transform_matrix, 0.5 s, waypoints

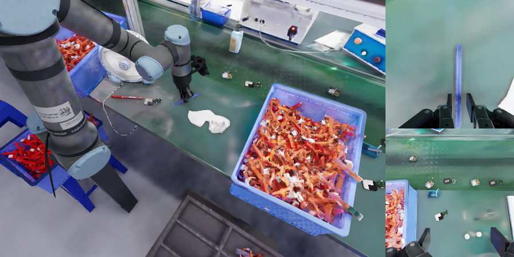R 373 -535 409, 46 0 -89, 2 -100 1, 88. L 420 283 26, 9 0 -100, -47 -88 -4, 25. Camera -88 -82 698, 48 30 -82, 54 -84 0
right matrix: 0.887 0.018 0.462 0.373 0.019 -1.000 0.002 -0.535 0.462 0.007 -0.887 0.409; gripper: 0.088
left matrix: 0.877 -0.473 0.086 0.420 -0.475 -0.880 0.003 0.283 0.075 -0.043 -0.996 0.026; gripper: 0.025

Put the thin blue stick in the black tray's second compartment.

left matrix: 0.878 -0.471 0.086 0.420 -0.473 -0.881 0.003 0.284 0.075 -0.043 -0.996 0.022; gripper: 0.026
